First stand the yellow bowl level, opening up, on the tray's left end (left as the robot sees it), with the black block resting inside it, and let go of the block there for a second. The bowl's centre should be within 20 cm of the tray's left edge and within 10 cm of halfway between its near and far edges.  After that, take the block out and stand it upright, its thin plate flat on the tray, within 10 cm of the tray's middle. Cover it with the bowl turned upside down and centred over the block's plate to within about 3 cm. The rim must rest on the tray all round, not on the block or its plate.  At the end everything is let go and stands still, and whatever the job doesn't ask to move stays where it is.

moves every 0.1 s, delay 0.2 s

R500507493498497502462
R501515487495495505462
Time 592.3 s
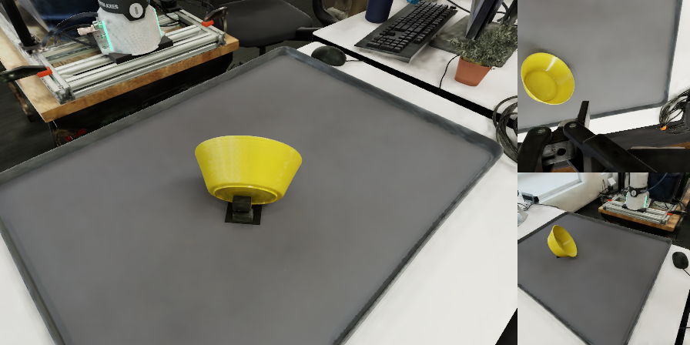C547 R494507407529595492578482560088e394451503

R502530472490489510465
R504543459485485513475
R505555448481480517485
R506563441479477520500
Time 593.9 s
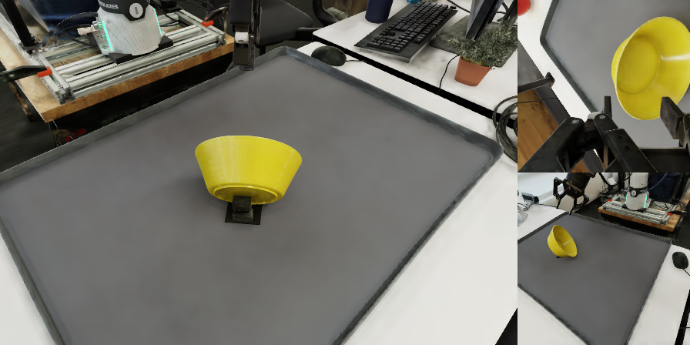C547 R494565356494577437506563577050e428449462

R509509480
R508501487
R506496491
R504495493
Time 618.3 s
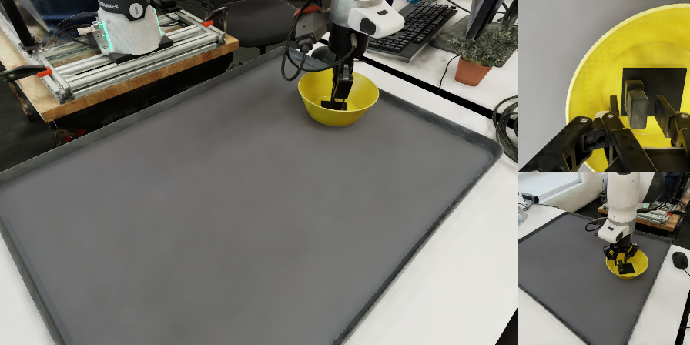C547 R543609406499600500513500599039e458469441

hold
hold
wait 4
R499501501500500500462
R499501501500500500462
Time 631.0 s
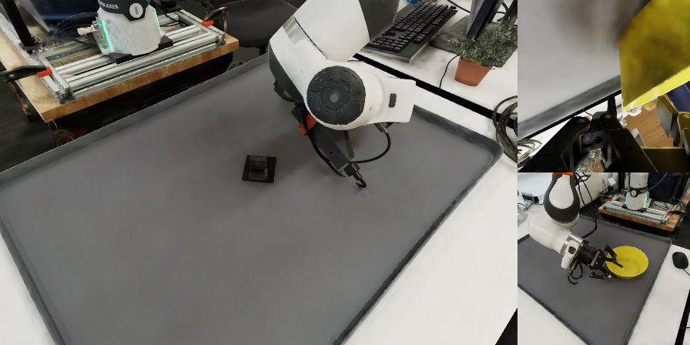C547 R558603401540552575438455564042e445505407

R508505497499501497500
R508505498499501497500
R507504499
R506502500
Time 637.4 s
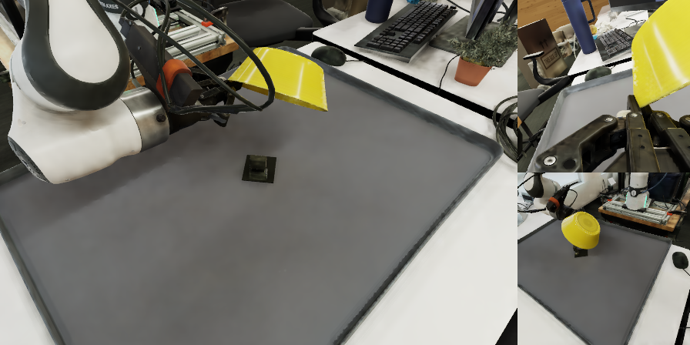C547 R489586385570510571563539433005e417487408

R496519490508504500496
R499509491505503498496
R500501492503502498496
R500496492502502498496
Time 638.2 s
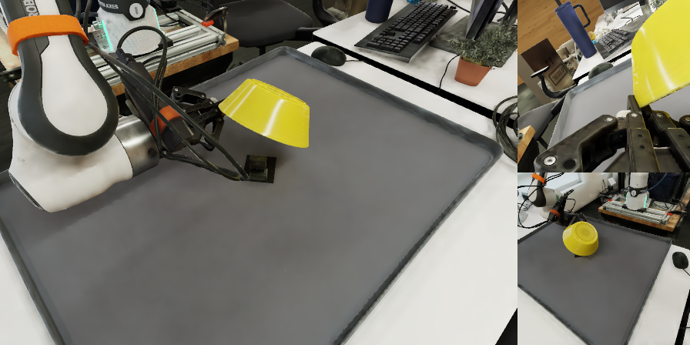C547 R486594383571507570559549435005e416494405

R500500498
hold
hold
hold
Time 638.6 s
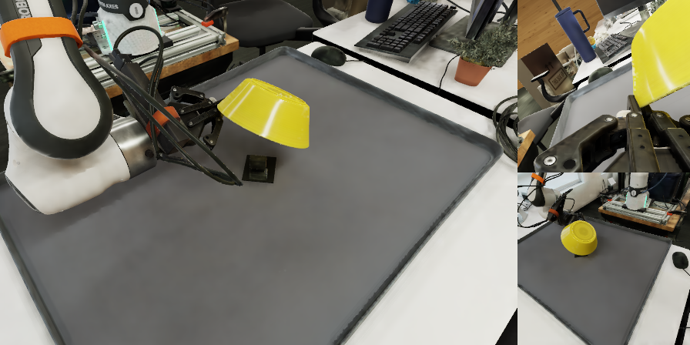C547 R486593382572505569558549435005e416495404

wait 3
R500507499
R500514497500500502496
R500524496
R499532496500500503496
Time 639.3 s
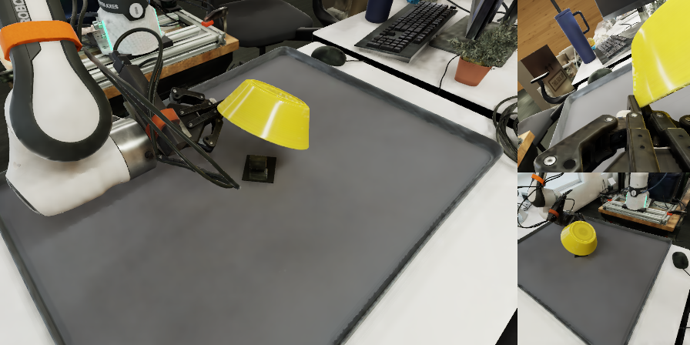C547 R486593382573504568558549435005e415496404

R500532497500500503496
R500530498499499503496
R501525498498499503496
R501522498498499503496
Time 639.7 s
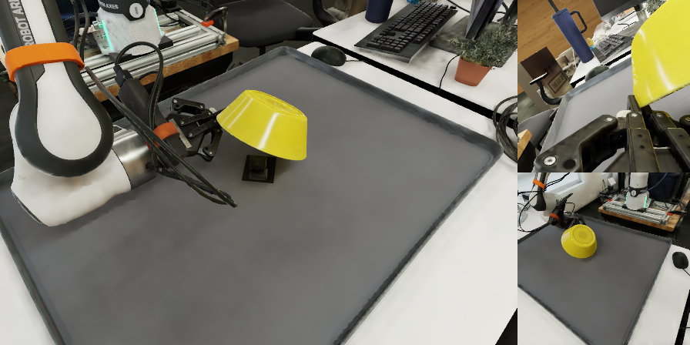C547 R486599381574503568557551436005e415501402

R501517499497498504496
R501514500497498504496
R501512500497498504496
R501511501497498504496
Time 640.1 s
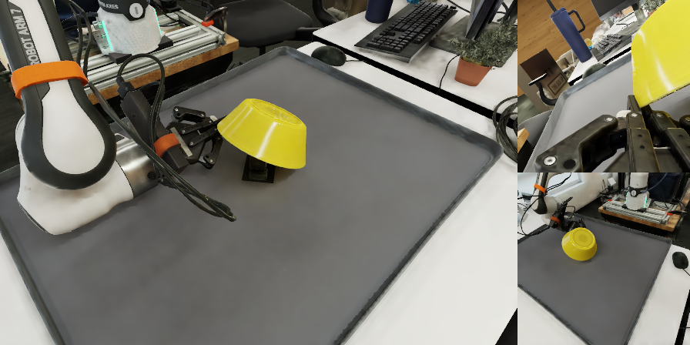C547 R486602380574502567557551436005e415504401

R500511501497498504496
R500510502497498503496
R500507502498499502496
R500504501
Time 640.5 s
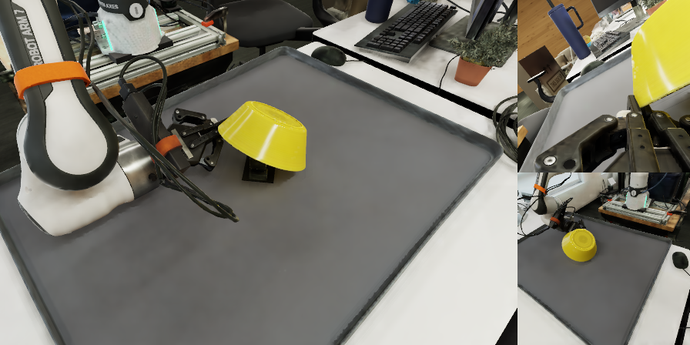C547 R486604380573505568557551435005e416504401

hold
hold
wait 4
R499500500500500500514
R499500500500500500506
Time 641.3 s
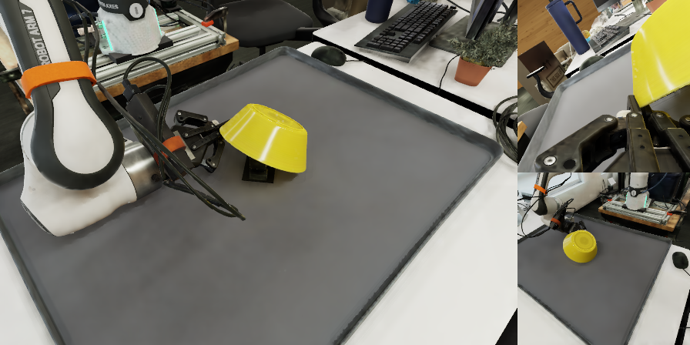C547 R486605380573506569557551435005e417504401

R499500500500500500505
hold
R501498501
R501498501
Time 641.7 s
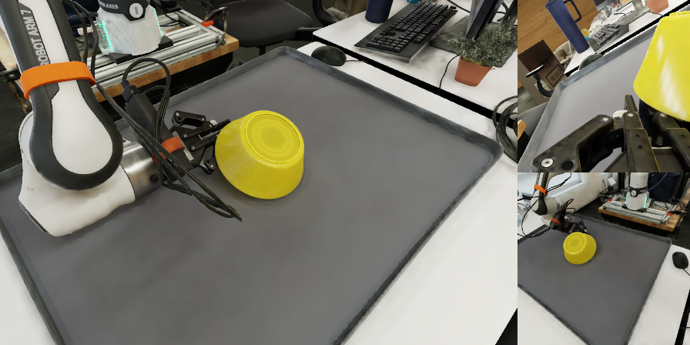C547 R486605380573507568556551435010e417504401

R501498501
R501498501
R501498501
R501498501
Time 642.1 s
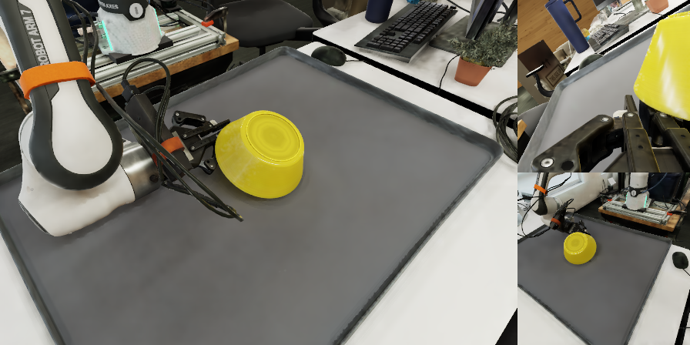C547 R486605380573507568556551435010e417504401

R501498501
R501498501
R501498501
R499503500497500502506
R498508500495500505506
R496513500492500508505
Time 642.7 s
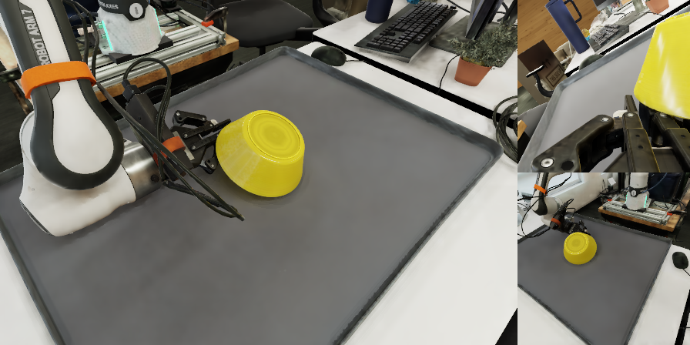C547 R486605380572507569557551435011e417504401

R496516500490500511500
R495516501489500512500
R494515502488500513500
R493514503488499513500
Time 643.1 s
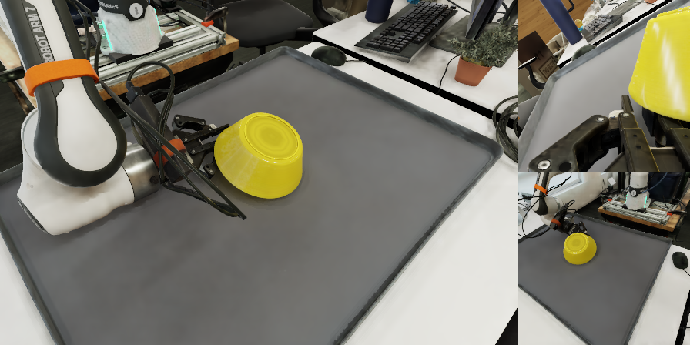C547 R486609379572514568554550432016e417503401

R492513504488499513500
R489508505491499510500
R485504505494500507500
R482501505497500505500
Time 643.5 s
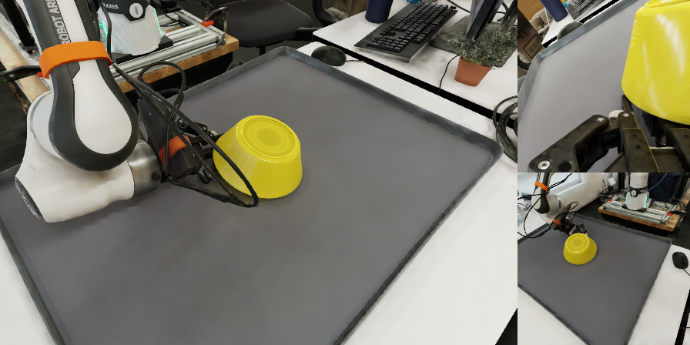C547 R485614379570529566549548427016e420498403

R480500505498501504500
R480500505498501503500
R481498505498500503500
R481497504
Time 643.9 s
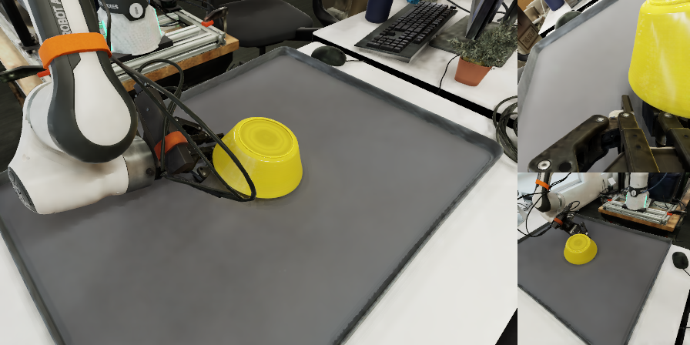C547 R481615380569531565548548427016e420496404

R481496504
R485495503
R489495503
R492495503
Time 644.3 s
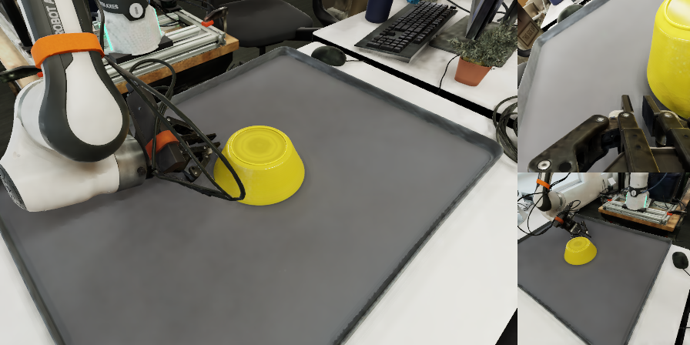C547 R478615381568533565547548426016e420495405

R494495503
R495496502
R497497501
R498499500
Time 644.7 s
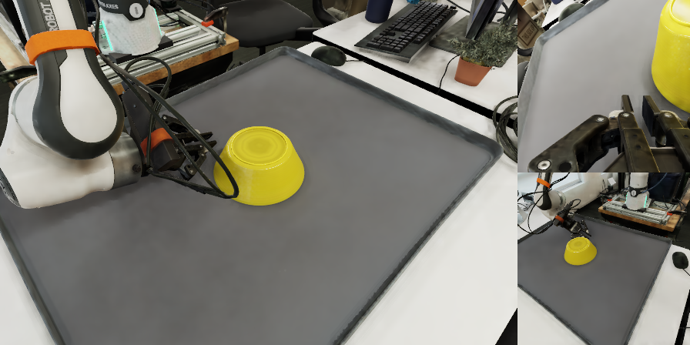C547 R476615381568533565547548426016e419493405

hold
R500502499
R501503499
R501503499
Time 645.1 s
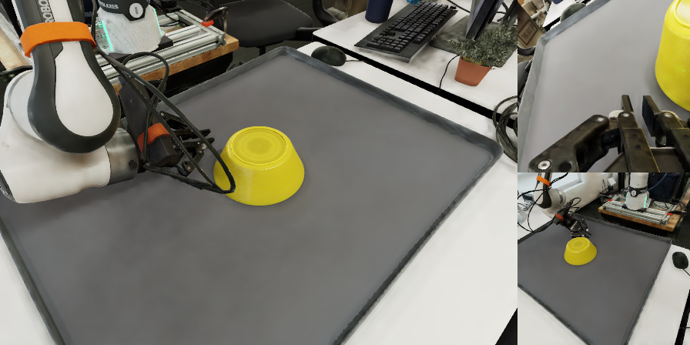C547 R475613381568534565547548426016e419492406

R501502499
R501502499
R501502499
R501501500
R501501500
R495495501
R489488502
R482470503500500499540
R476452504500501499540
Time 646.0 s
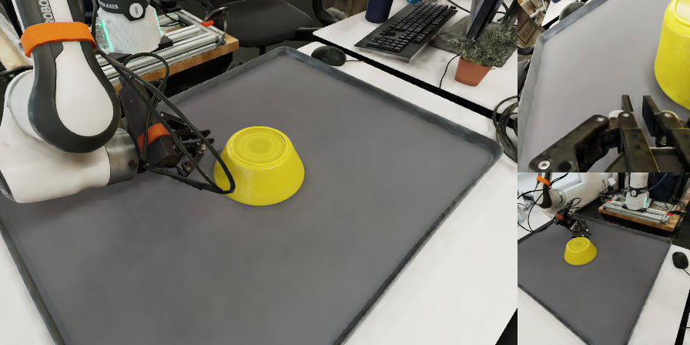C547 R474614381568535565546548426016e419491406

R476434506501501499540
R477424507501500499540
R482430508502500499540
R487441509502500500540
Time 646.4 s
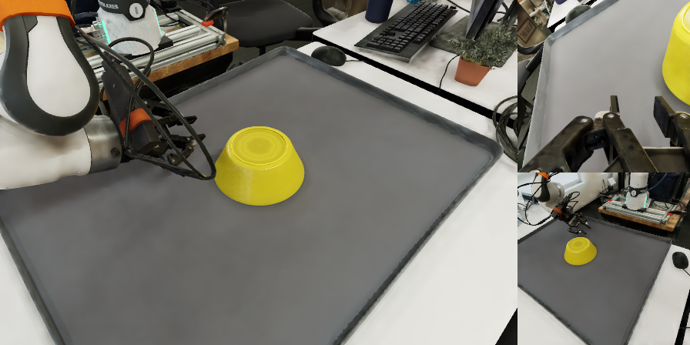C547 R469605381568535564546547425043e417485409

R493461510503501501531
R496477510504501501522
R498487509505500501512
R498491507505500500500
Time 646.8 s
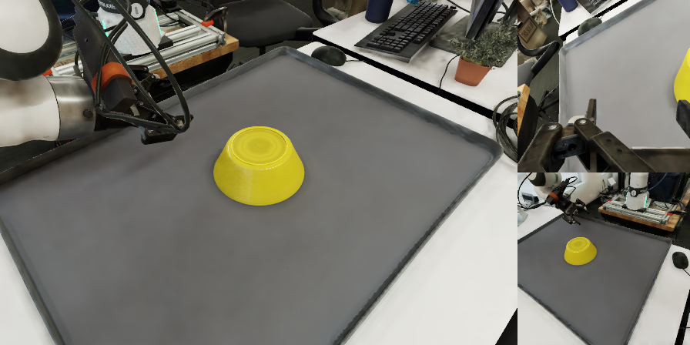C547 R466591381568536563547545424081e416476416

R498492505504500500500
R498491504504500500500
R498492502503501500500
R498494501
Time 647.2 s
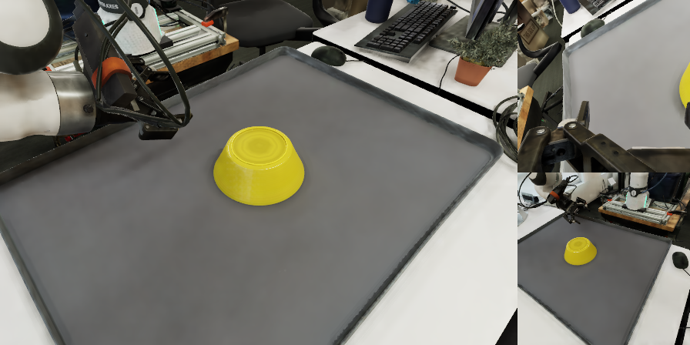C547 R466590383568535564547546425088e415474417

R499495499
R499497499
R500498499
hold
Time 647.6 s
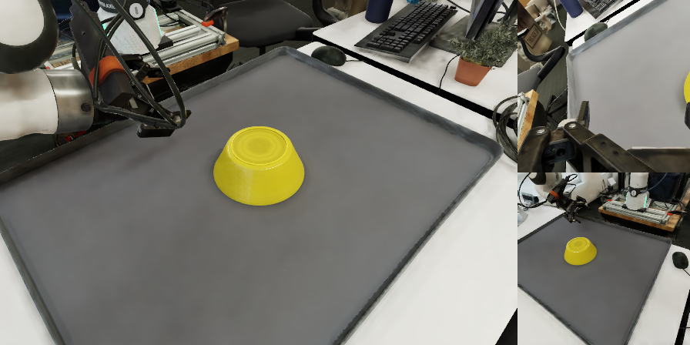C547 R465588383569534564546548425088e415474417

hold
hold
hold
hold
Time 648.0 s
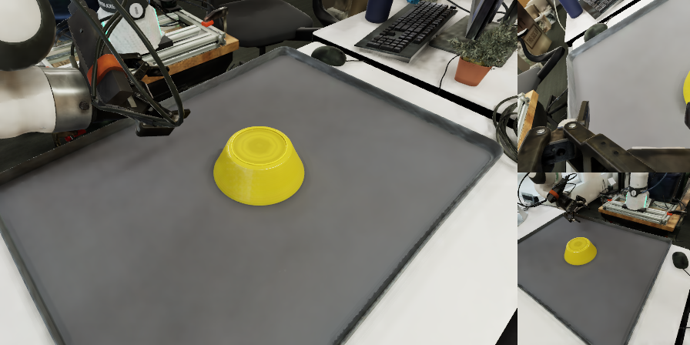C547 R465588383569534564546548425088e415474417

hold
hold
hold
hold
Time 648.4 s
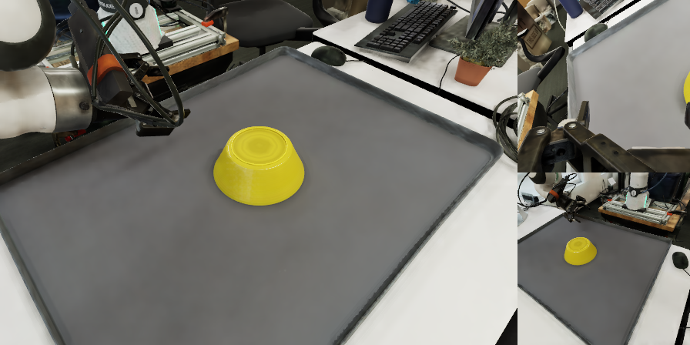C547 R465588383569534564546548425088e415474417

hold
hold
hold
hold
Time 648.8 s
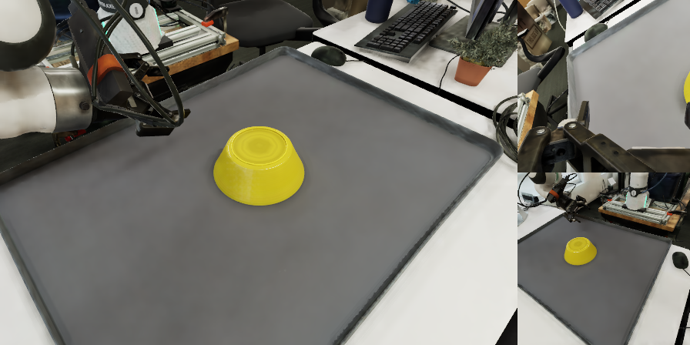C547 R465588383569534564546548425088e415474417

hold
hold
hold
hold
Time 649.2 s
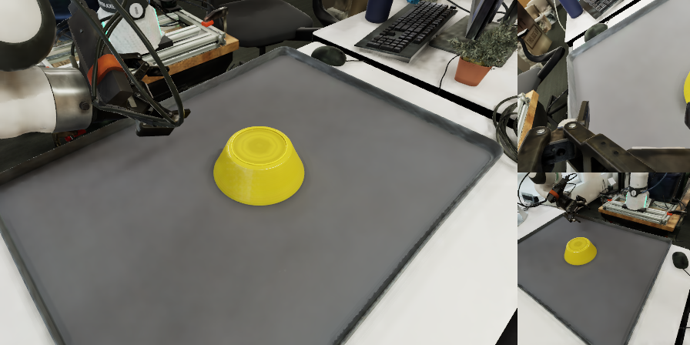C547 R465588383569534564546548425088e415474417

done
